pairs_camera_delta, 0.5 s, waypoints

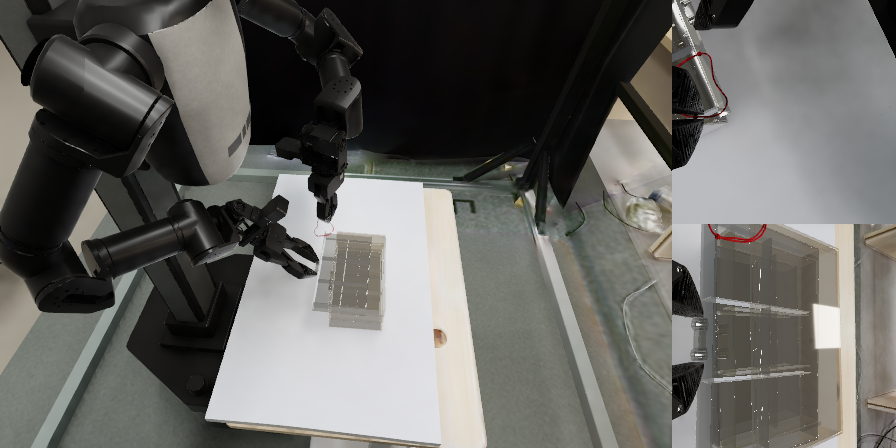R -55 110 1000, 74 49 46, -9 75 -66, 35. L -22 -12 1033, 0 67 74, 51 -64 58, 2. Camera 908, 0 -67 -75

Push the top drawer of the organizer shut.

R: position x=-14 y=-2 z=+1 rotation rx=-0.1 ry=+0.0 rz=-0.1 grip=-7 | L: position x=-2 y=+12 z=-6 rotation rx=+0.2 ry=-0.1 rz=-0.1 grip=-2
